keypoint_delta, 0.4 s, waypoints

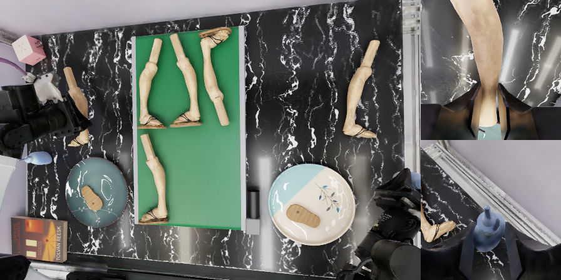R 299 585 -88, 62 25 75, 76 5 -64, 37. L -504 644 41, -5 95 31, 98 -1 20, 21. Camera 705, -20 98 -1, 98 20 0

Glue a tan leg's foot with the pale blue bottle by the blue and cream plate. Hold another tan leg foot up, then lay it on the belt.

R467464490501567463445565511 L516422476512497499554503504
